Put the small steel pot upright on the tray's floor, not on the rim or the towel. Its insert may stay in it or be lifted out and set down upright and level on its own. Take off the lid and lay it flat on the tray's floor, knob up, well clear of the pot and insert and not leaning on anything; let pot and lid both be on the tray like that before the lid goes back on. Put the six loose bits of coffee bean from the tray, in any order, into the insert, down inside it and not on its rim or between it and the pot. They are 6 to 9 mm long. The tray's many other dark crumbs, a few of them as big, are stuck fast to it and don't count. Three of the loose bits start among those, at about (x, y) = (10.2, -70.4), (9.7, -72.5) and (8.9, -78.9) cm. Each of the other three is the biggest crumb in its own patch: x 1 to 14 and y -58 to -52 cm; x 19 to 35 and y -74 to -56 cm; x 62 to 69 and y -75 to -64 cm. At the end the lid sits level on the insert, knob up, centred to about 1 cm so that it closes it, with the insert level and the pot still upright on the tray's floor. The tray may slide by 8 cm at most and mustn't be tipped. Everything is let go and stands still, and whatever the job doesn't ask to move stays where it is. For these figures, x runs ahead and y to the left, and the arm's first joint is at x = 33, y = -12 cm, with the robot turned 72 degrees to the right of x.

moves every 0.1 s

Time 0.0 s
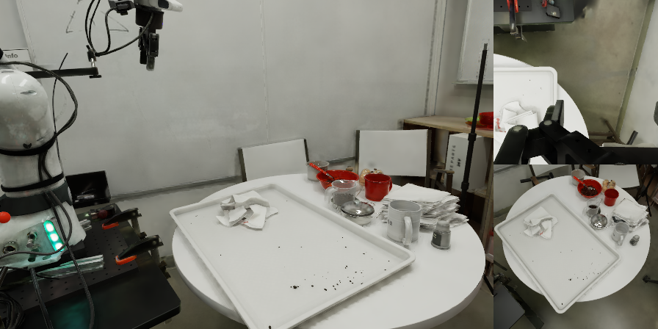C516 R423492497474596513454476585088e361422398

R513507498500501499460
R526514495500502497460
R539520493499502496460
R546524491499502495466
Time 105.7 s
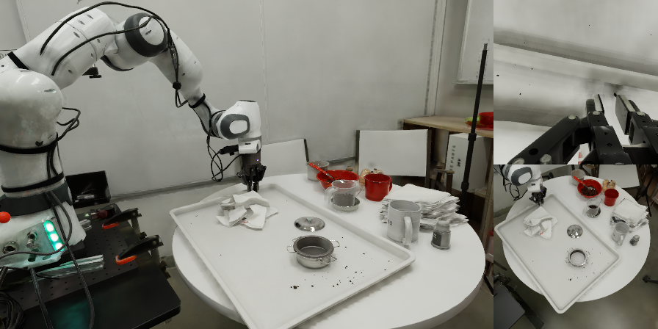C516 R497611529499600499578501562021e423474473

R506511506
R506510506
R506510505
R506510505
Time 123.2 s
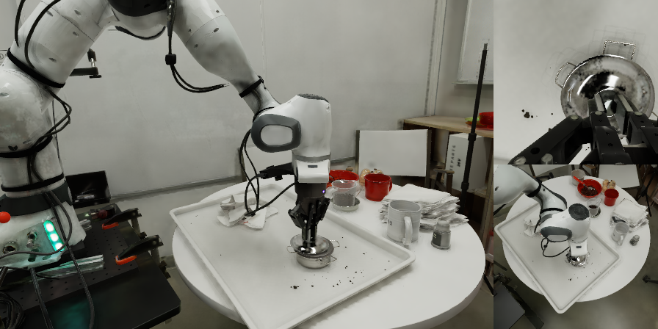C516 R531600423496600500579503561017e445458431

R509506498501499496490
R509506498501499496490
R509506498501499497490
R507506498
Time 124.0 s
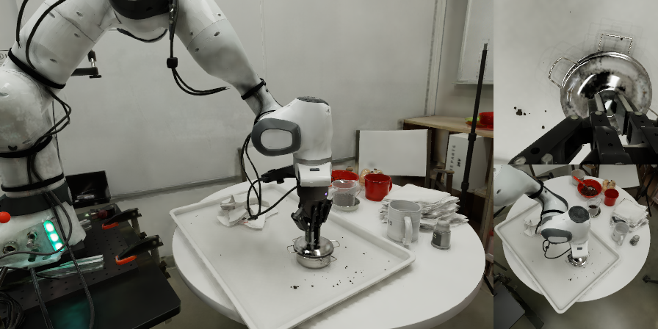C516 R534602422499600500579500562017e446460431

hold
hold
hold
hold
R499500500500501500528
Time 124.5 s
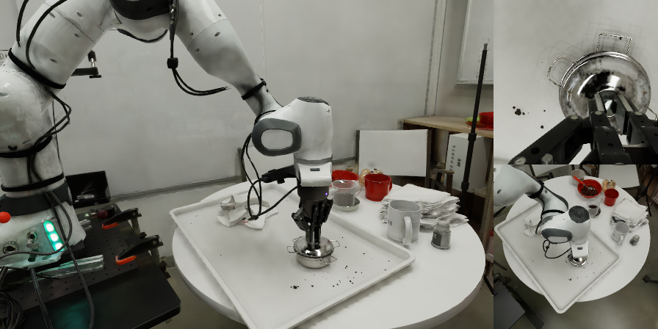C516 R534602422500600500578500562017e446460431

R499500500500501500528
R499491500499501500527
R499481500499500500518
R496461499499500500540
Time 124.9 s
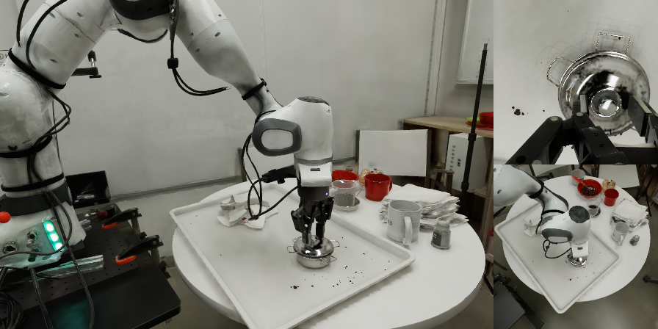C516 R534602422500600501579500562045e446460431

R491442498499500500540
R482431496499500501540
R472427495499500502532
R467436495499501503522
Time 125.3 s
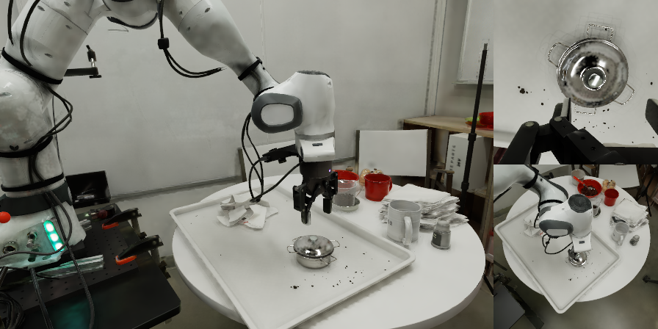C516 R536585422502600501578497563080e440451430

R465447495499502503513
R469465496499502503500
R473480497498502503500
R478489497498502503500
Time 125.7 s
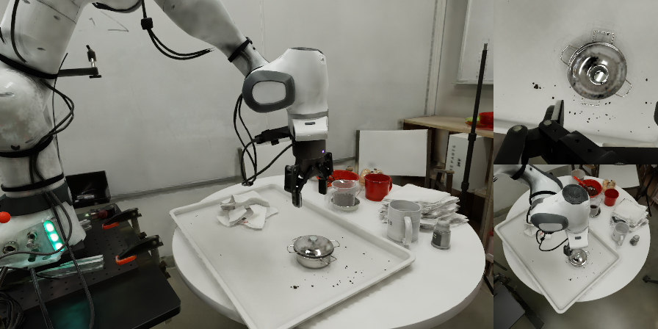C516 R532576421502600502578497563089e434443428

R481494498497502503500
R484494498497501503500
R486493498497501502500
R488492499
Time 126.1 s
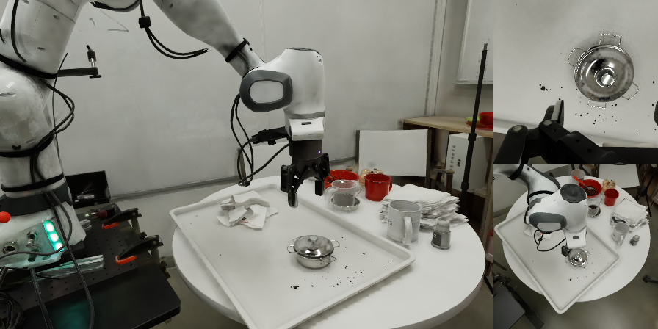C516 R529576421500600500578500562089e433443429

R491493499
R494495499
R498498499
hold
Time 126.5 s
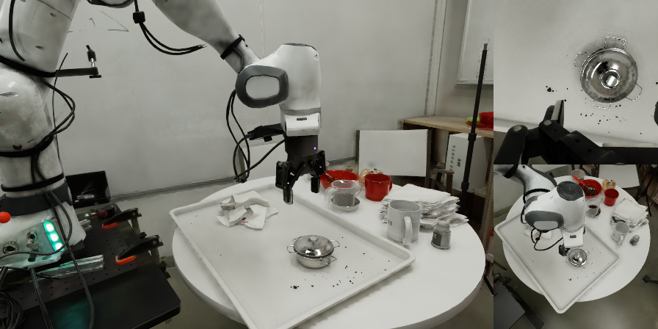C516 R527574421500600500579500562089e430441428

R502501500
R502502500
R502502500
R502502500
R502502500
R502502500
R502502500
R502502500
R502502500
R502502500
R503501500
R503501501
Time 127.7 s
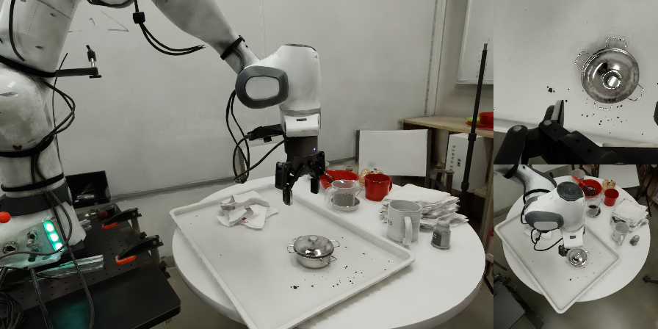C516 R527574420500600500579501562089e431441428

R503500501
R503500501
R503500501
R502500501
hold
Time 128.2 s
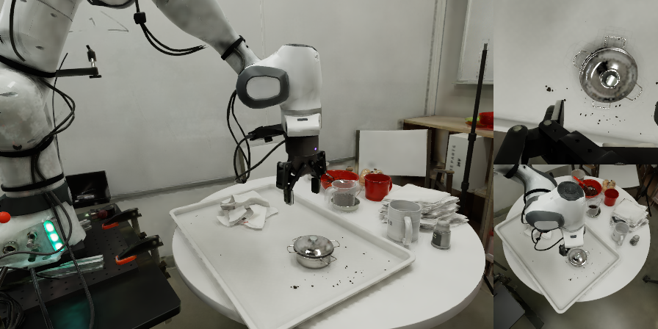C516 R527574421500600500579500562089e431441429

hold
hold
hold
hold
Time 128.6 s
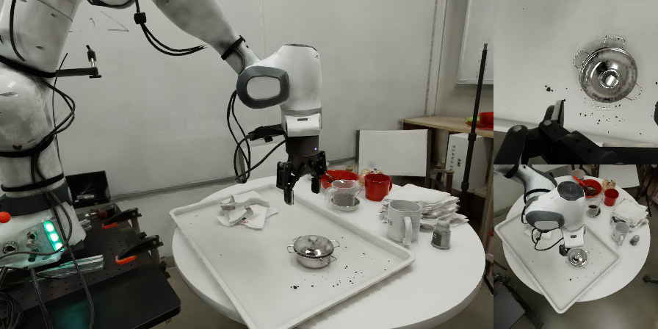C516 R528574421500600500579500562089e431441429

done
